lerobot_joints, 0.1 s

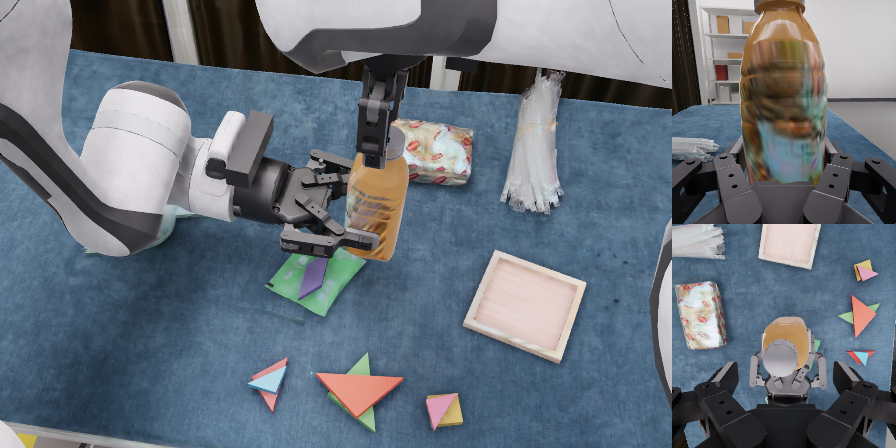R joints 41 -8 -15 -133 -4 127 78, 452 -40 264, 4 0 -100, -100 8 -4, 85. L joints 18 38 -23 -127 -80 105 114, 454 -35 117, -9 -99 -5, -100 8 2, 60. Camera -90 -79 820, 60 10 -80, 16 -99 0
{"right_j1.pos": 40.6, "right_j2.pos": -8.1, "right_j3.pos": -15.2, "right_j4.pos": -132.7, "right_j5.pos": -3.8, "right_j6.pos": 127.1, "right_j7.pos": 77.6, "right_grip.pos": 100, "left_j1.pos": 17.7, "left_j2.pos": 37.7, "left_j3.pos": -22.6, "left_j4.pos": -126.7, "left_j5.pos": -80.3, "left_j6.pos": 104.6, "left_j7.pos": 114.4, "left_grip.pos": 71}

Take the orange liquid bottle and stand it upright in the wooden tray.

{"right_j1.pos": 40.4, "right_j2.pos": -6.5, "right_j3.pos": -15.8, "right_j4.pos": -130.7, "right_j5.pos": -2.5, "right_j6.pos": 125.3, "right_j7.pos": 75.8, "right_grip.pos": 100, "left_j1.pos": 18.1, "left_j2.pos": 40.8, "left_j3.pos": -23.1, "left_j4.pos": -124.7, "left_j5.pos": -81.0, "left_j6.pos": 102.7, "left_j7.pos": 116.1, "left_grip.pos": 24}
